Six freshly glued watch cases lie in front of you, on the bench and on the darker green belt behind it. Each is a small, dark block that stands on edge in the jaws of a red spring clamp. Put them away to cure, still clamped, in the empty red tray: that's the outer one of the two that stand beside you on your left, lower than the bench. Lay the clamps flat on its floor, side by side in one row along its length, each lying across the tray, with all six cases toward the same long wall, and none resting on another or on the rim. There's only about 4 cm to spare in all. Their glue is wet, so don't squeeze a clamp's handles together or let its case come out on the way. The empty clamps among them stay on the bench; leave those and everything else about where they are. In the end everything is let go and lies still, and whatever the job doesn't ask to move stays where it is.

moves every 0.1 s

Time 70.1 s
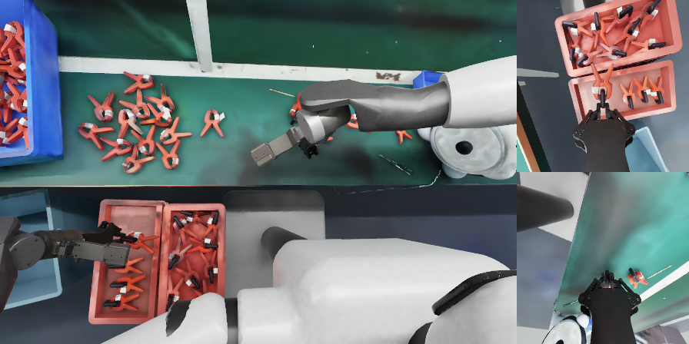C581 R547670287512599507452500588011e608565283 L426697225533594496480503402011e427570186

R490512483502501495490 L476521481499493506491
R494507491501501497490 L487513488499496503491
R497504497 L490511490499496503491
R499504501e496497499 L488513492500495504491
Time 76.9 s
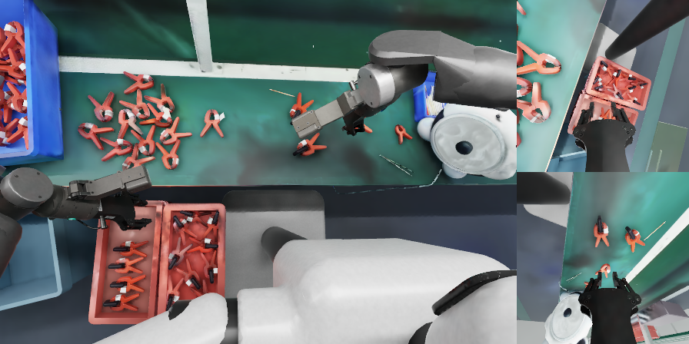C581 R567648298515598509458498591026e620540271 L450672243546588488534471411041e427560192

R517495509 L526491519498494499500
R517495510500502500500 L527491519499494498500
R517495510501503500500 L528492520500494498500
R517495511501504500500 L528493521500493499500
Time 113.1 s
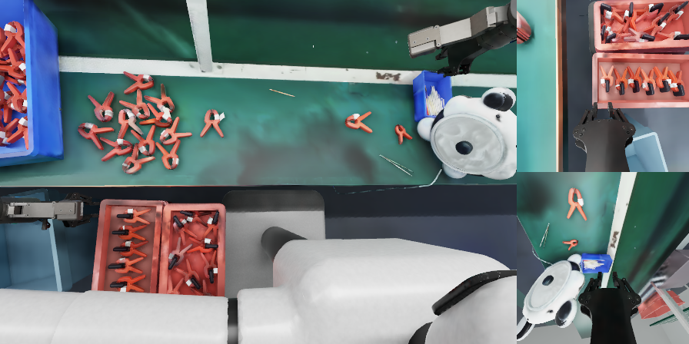C581 R622634330519597517484486598026e653547258 L407700245550587500498500400026e423589215

done
